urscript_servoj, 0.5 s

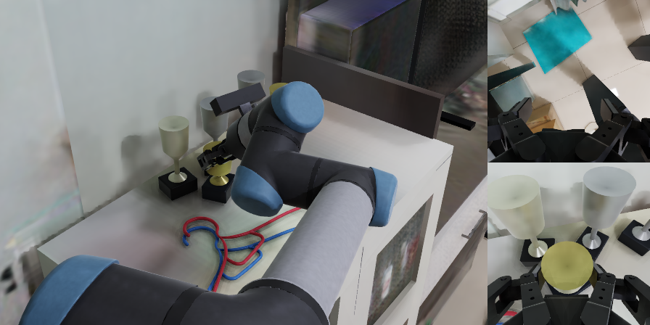R joints -267 -85 96 -129 -52 -49, 314 -839 89, 63 -34 -70, -47 -88 0, 49. L joints -203 -117 116 -89 -90 18, 329 256 9, 0 -1 -100, -66 -75 1, 85. Camera -119 -2 724, 34 -75 -57, -91 -42 0
servoj([-4.6650, -1.4753, 1.6817, -2.2599, -0.9101, -0.8595]) # right
rq_move(107) # right
servoj([-3.5477, -2.0335, 2.0228, -1.5573, -1.5764, 0.3199]) # left
rq_move(0) # left

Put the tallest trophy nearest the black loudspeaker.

servoj([-4.6941, -1.5193, 1.6595, -2.1768, -0.8965, -0.8924]) # right
rq_move(149) # right
